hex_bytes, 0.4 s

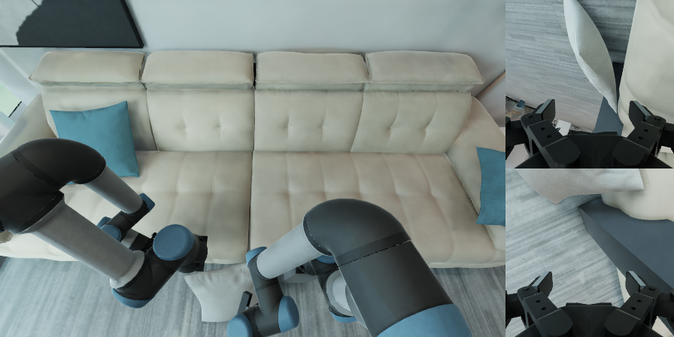R 87 992 -20, 43 88 19, 29 -34 89, 85. L -390 1041 165, 75 58 -31, 17 28 94, 85. Camera 1501, 0 86 51, 100 0 0

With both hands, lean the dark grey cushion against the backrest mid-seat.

66D3DC93E79E9814DD002A74701A4368071F45E004
